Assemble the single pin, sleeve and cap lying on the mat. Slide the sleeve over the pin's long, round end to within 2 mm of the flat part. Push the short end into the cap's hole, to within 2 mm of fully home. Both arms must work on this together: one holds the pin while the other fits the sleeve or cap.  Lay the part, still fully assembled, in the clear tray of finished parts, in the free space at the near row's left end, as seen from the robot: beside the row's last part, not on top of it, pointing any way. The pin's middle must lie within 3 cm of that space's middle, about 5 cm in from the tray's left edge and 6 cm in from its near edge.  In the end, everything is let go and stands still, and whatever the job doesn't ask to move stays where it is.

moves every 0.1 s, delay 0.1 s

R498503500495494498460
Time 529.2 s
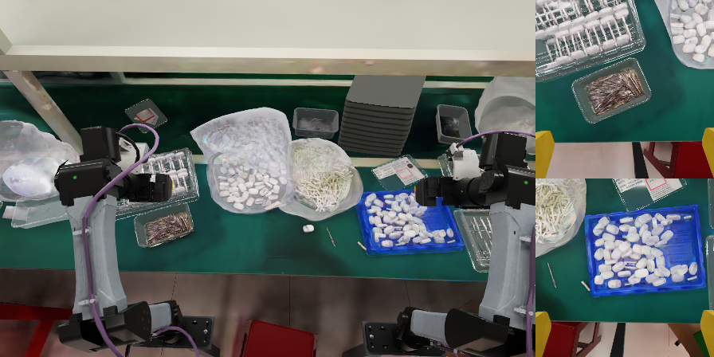C557 R601664344502589546600499497093 L426662351501588547600502495093

R496507499491489495460
R491514498486484493460
R485518496485481492461
R480525493484480491470
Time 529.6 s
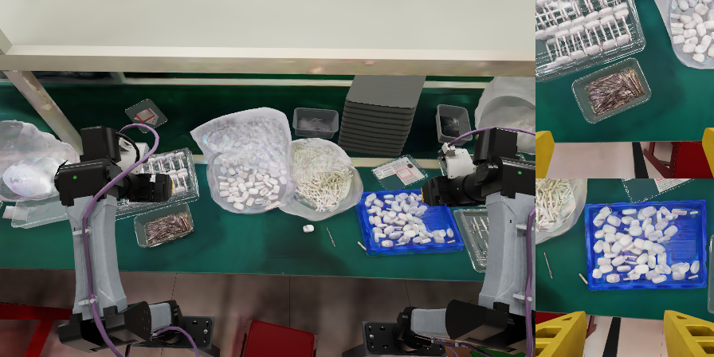C557 R600668345500592538600497505036 L426662351501588547600502495093

R479530491484480491489
R486525491487486492500
R487530491486487493500
R486533492487488492500
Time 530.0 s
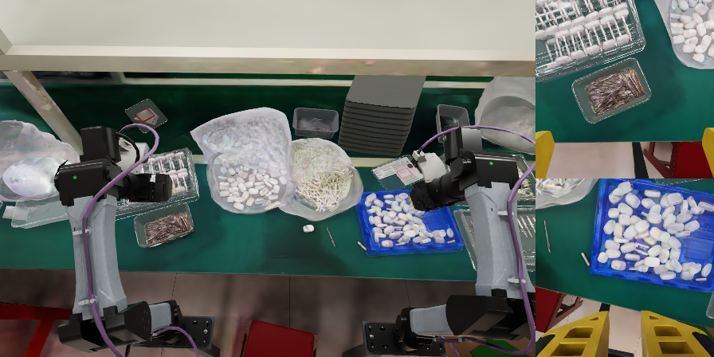C557 R593675345500596527597493524016 L426662351501588547600502495093

R485533493487488493500
R483535496488487493500
R484536499490487493500
R483536499490487493500
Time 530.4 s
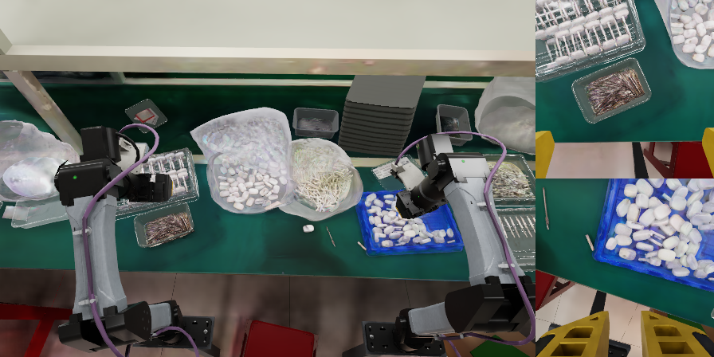C557 R587686343502599514593493536016 L426662351501588547600502495093

R483538499490487492500
R483538500490487492500
R484538499490487492500
R484539499489487492500
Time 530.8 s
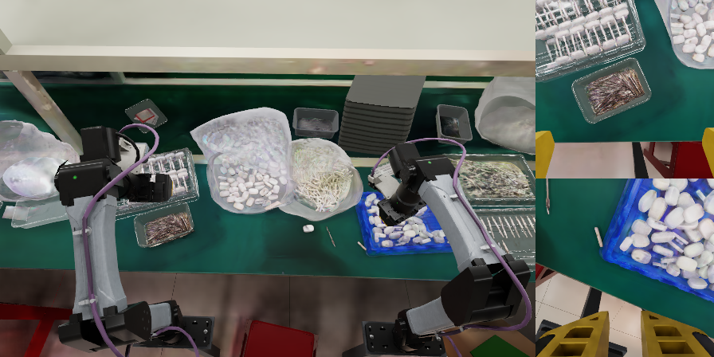C557 R581698343506600504587493548016 L426662351501588547600502495093

R485540498489486492500
R486538497489487493500
R487539496488486493500
R489537496489486493500
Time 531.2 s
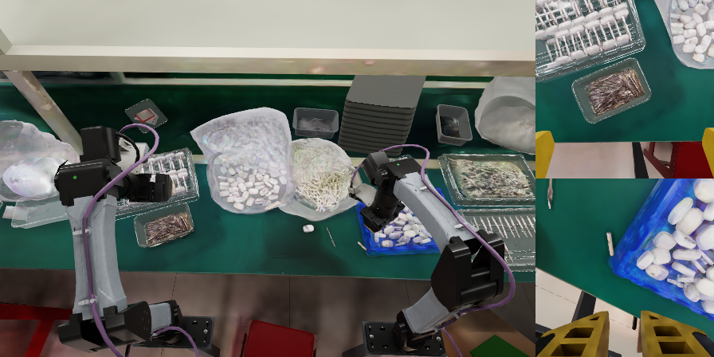C557 R575710344511599495580494560016 L426662351501588547600502495093

R491535496489486492500
R494531495491489493500
R498525495493491495500
R501520494494494496500
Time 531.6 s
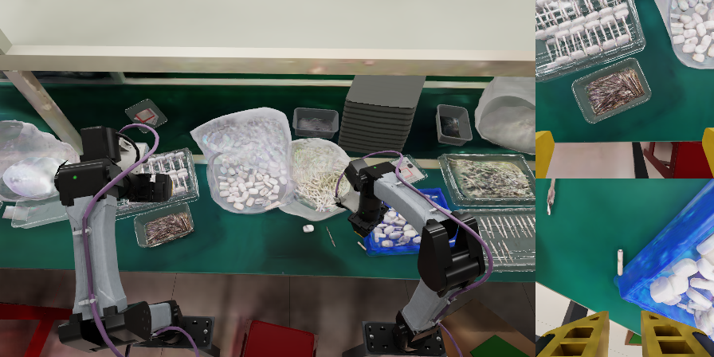C557 R570720344515598489573497568016 L426662351501588547600502495093

R501517493495495496500
R501515493495495496500
R501514492495495496500
R502512492494495496500
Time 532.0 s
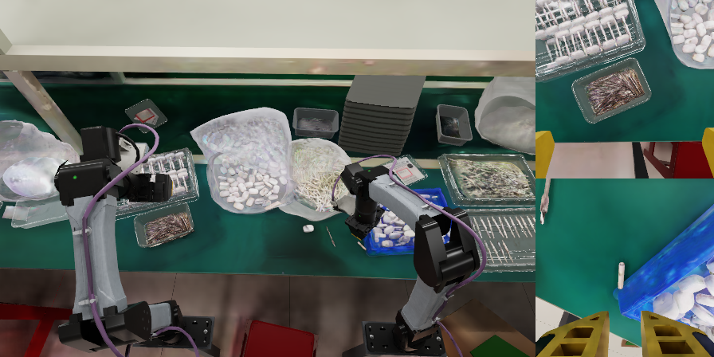C557 R570725345516598488571497570016 L426662351501588547600502495093

R502512492494495495500
R502512491494495495500
R502510490494496496500
R504507490495497496500
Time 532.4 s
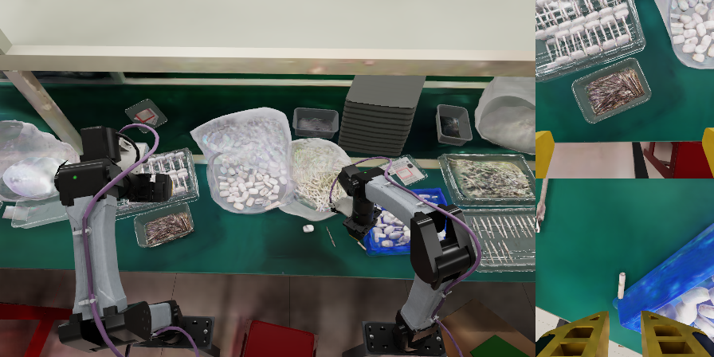C557 R569728345517598488570497571016 L426662351501588547600502495093

R504505490495497496500
R505504490495497496500
R505503490495497496500
R505503489494497496500
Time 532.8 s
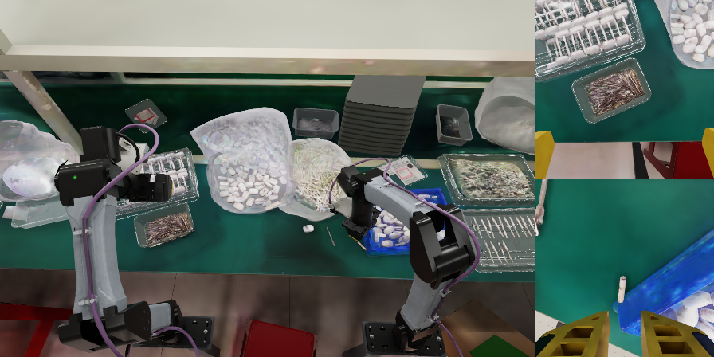C557 R569729345517598488570497572016 L426662351501588547600502495093

R504503490495497496500
R504502491495498497500
R503499492496499498500
R503498494497500499500
